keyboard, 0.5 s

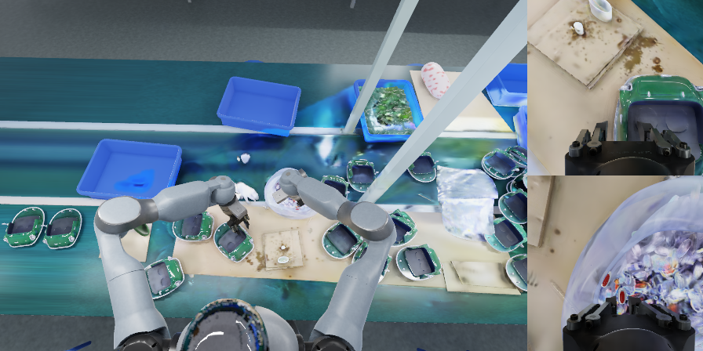R 185 1206 498, 23 96 12, -44 -1 90, 16. L -72 1182 353, 22 95 -22, -72 0 -70, 42. Camera 1233, 1 88 47, 100 -1 0

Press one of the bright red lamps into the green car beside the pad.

R> r1 x16 L> f1 x42
